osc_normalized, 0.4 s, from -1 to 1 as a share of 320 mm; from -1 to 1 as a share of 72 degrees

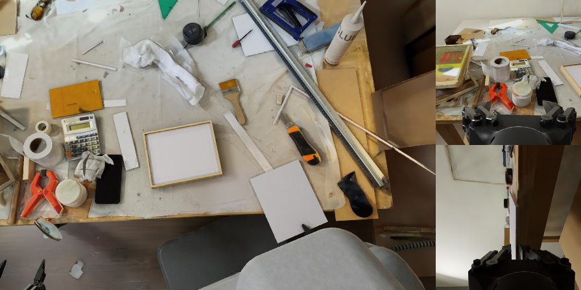R 118 -230 4, 97 23 -2, -2 -1 -100, 16. L 294 455 238, 76 -30 -57, -37 -93 0, 89. Camera 127 41 1193, 26 -11 -96, -38 -93 0

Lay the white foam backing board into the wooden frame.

[0.002, 0.020, 0.001, -0.003, 0.000, -0.105, 1.00, 0.000, 0.000, 0.000, 0.000, 0.000, 0.000, -1.00]
